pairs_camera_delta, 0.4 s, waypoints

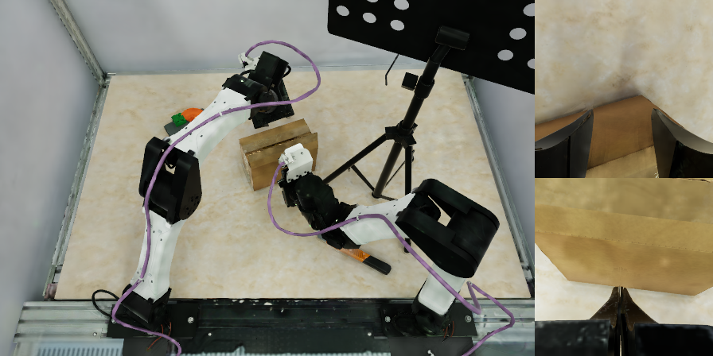R 43 -1 995, -42 -59 69, 89 -43 17, 0. L 24 -160 1041, 18 -11 98, 93 -31 -21, 52. Camera 950, -3 -48 -87

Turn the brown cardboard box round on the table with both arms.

R: position x=-6 y=-11 z=-8 rotation rx=+1.9 ry=-2.4 rz=+0.2 | L: position x=-2 y=+4 z=+11 rotation rx=+0.1 ry=-0.9 rz=+0.6 grip=-1
